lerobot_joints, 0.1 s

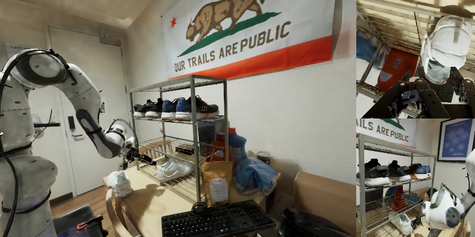R joints 29 -1 -12 -149 -113 145 116, 522 76 160, 74 -33 -58, 13 93 -36, 40. Camera 86 -651 527, 67 73 -12, 73 -68 -7
{"j1.pos": 28.7, "j2.pos": -0.7, "j3.pos": -12.4, "j4.pos": -148.6, "j5.pos": -113.0, "j6.pos": 145.3, "j7.pos": 116.2, "grip.pos": 45}

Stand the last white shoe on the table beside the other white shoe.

{"j1.pos": 29.0, "j2.pos": -0.4, "j3.pos": -12.4, "j4.pos": -146.6, "j5.pos": -116.0, "j6.pos": 142.6, "j7.pos": 123.5, "grip.pos": 46}
